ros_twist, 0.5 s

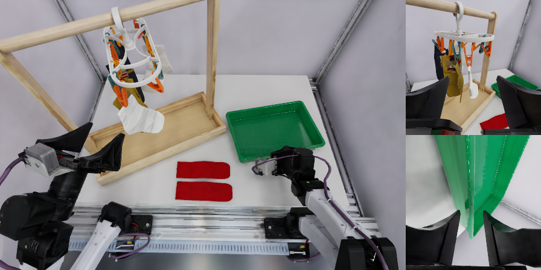R 278 -306 70, 78 15 -61, 59 13 79, 41. L 142 253 435, 88 -32 37, -37 -93 8, 86. Camera -121 8 864, 51 2 -86, 2 -100 -1

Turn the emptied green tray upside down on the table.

right_twist: {linear: {x: 0.010, y: 0.003, z: -0.008}, angular: {x: 0.00, y: 0.03, z: 0.01}}
right_gripper: {position: 0.000}
left_twist: {linear: {x: 0.000, y: 0.000, z: 0.000}, angular: {x: 0.00, y: 0.00, z: 0.00}}
left_gripper: {position: 0.087}
